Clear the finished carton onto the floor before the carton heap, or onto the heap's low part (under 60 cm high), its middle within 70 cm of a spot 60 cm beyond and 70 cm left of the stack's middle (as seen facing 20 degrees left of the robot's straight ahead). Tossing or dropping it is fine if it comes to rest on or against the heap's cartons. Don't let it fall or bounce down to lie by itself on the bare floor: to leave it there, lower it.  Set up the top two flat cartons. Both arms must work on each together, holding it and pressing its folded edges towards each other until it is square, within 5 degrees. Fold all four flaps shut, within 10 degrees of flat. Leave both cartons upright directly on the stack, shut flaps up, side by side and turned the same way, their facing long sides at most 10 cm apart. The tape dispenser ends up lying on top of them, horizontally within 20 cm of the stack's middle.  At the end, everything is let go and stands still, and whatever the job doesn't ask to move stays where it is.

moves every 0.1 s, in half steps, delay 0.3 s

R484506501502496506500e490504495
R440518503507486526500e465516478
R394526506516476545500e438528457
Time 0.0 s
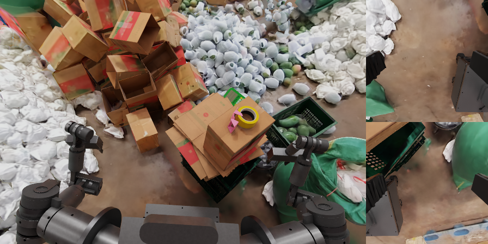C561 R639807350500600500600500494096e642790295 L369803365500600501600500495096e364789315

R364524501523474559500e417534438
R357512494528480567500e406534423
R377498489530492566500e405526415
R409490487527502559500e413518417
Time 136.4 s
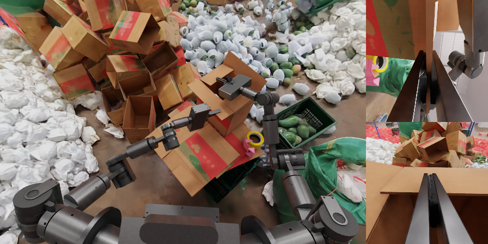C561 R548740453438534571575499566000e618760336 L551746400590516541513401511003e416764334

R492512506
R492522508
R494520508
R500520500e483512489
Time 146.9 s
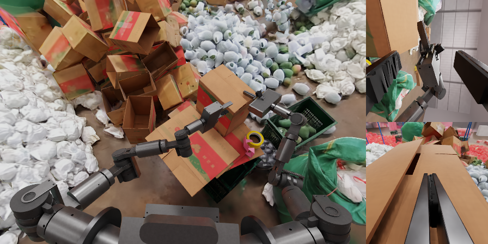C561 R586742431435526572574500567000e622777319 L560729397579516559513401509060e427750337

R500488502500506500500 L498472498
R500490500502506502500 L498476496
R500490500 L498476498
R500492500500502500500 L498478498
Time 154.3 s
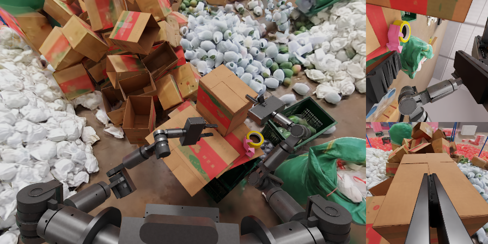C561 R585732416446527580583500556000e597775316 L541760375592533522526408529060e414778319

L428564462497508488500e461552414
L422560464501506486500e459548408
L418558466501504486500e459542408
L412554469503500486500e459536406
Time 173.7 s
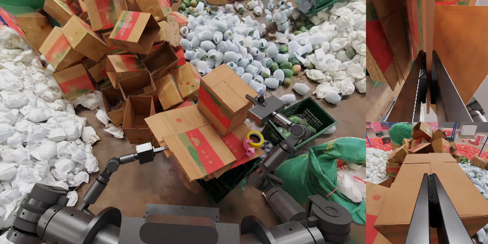C561 R585732416446527580583500556000e597775316 L481787368594509532508400505003e373801275

L519408511500500504498
L517418511500502504498
L515430509500504502498
L510440507502504502498
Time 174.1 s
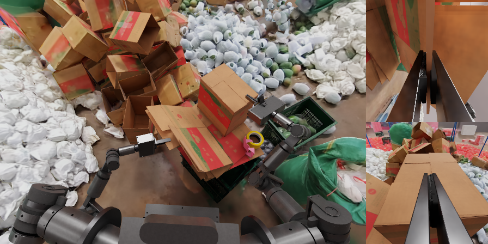C561 R585732416446527580583500556000e597775316 L485767370594514532512401508003e381800286

L508444506502506502498
L508446508500508502498
L506446508500514502498e518472569
L502446506502518502498e512466573
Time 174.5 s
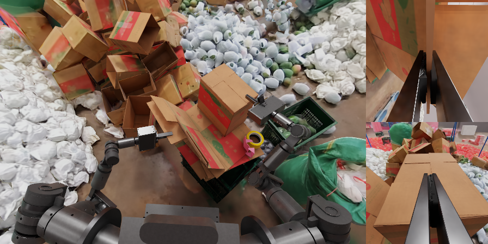C561 R585732416446527580583500556000e597775316 L488753371595515528514401508003e388796299

L496444508502524500498
L494444506502530500498
L492444508504530500498
L492444508504532500498
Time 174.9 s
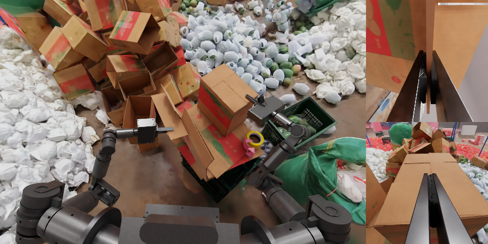C561 R585732416446527580583500556000e597775316 L489740372598517510516402507003e389787317

L494468506502516500498
L496490504
hold
hold
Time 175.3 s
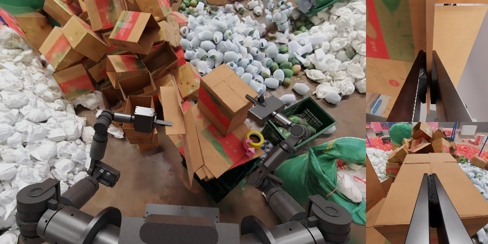C561 R585732416446527580583500556000e597775316 L487732373598517494517401503003e389779329

hold
R496502498498500500500e500498502
R482506495492500502500e494498500
R463510490486502505500e486498497
R447512483482504509500e477500491
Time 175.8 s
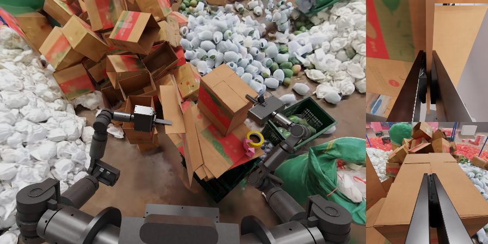C561 R584732416446527579583501556000e596775316 L487732373598517494517401503003e388779330

R437516477479506511500e473500487
R428518472477508511500e469500486
R424516466475510513500e465498484
R424514462475510513500e465498484
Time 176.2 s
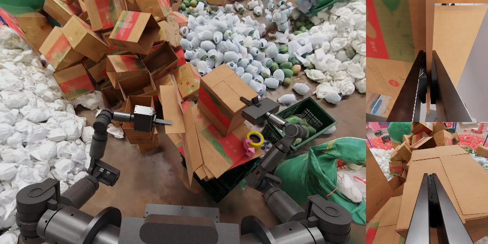C561 R574735412446535577584514552000e593775315 L487732373598517494517401503003e388779330

R426512462475512513500e465498484
R430508460477516515500e465498482
R436504459481516515500e467498480
R444504461483514513500e471498484
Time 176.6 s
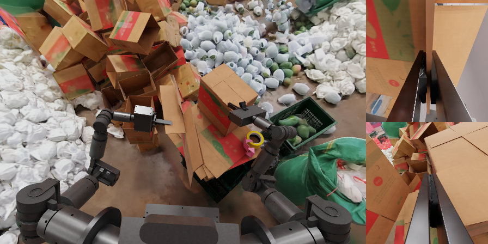C561 R557739404449545574586533540000e585775311 L487732373598517494517401503003e388779330

R452502465485514511500e475496485
R462500470489512511500e479496487
R473498477492508508500e485498491
R483498487494504504500e490498497
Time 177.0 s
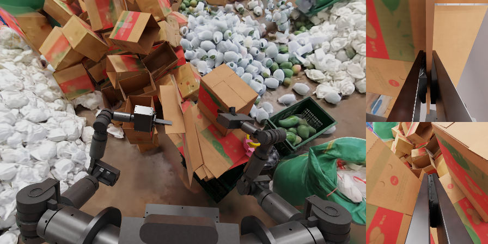C561 R545740396453550573586547523000e579775308 L487732373598517494517401503003e388779330

R494498496e496498498
hold
hold
hold
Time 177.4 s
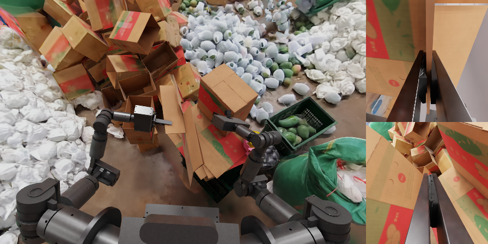C561 R541739393454551573584551518000e576775305 L487732373598517494517401503003e388779330

hold
R496512500498502502500e502506492
R482544501490504509500e501518474
R464586500479508515500e501532454
R450622495471512520500e503540436
R441652481465514524500e506546418
R436674465459518526500e507546407
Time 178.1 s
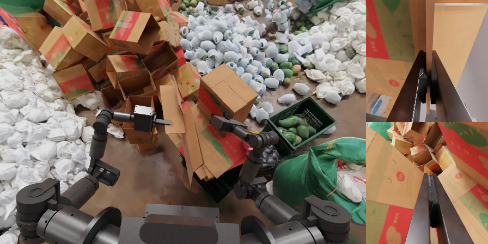C561 R536752393453555569580560507000e577780297 L487732373598517494517401503003e388779330

R437684449457520524500e509542401
R440684433459520522500e509536399
R448670425461520522500e511528403
R458644424467518518500e510520417
